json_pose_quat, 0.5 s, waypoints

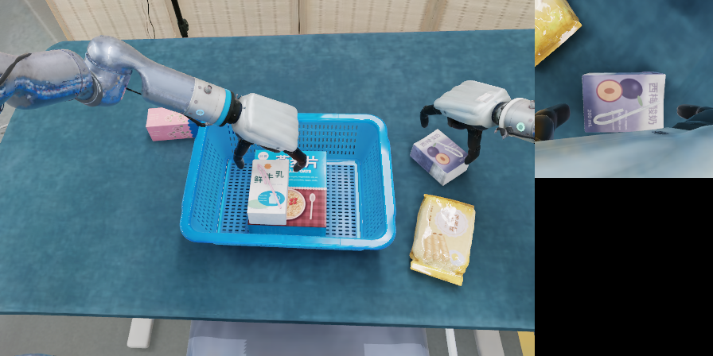R 501 -251 69, -15 17 -98, 80 60 -2, 96, tips -12 74 136, -19 155 139, -24 80 87, -36 83 68, -53 81 63. L 414 74 104, -20 11 -97, 3 -99 -11, 85, tips 5 74 135, 18 149 142, 23 75 89, 35 81 71, 51 82 61. Camera 3 -1 712, 53 10 -84, 8 -99 -7
{"right": {"position": [0.501, -0.251, 0.069], "rotation": [0.103, -0.446, -0.888, -0.041], "gripper": 0.096, "thumb": [-0.012, 0.074, 0.136], "index": [-0.019, 0.155, 0.139], "middle": [-0.024, 0.080, 0.087], "ring": [-0.036, 0.083, 0.068], "little": [-0.053, 0.081, 0.063]}, "left": {"position": [0.414, 0.074, 0.104], "rotation": [0.055, -0.993, -0.022, 0.099], "gripper": 0.085, "thumb": [0.005, 0.074, 0.135], "index": [0.018, 0.149, 0.142], "middle": [0.023, 0.075, 0.089], "ring": [0.035, 0.081, 0.071], "little": [0.051, 0.082, 0.061]}}

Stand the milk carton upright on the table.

{"right": {"rotation": [0.104, -0.446, -0.888, -0.042], "gripper": 0.101}, "left": {"position": [0.412, 0.073, 0.092], "rotation": [0.050, -0.993, -0.020, 0.102], "gripper": 0.026, "thumb": [0.004, 0.085, 0.128], "index": [0.019, 0.137, 0.143]}}
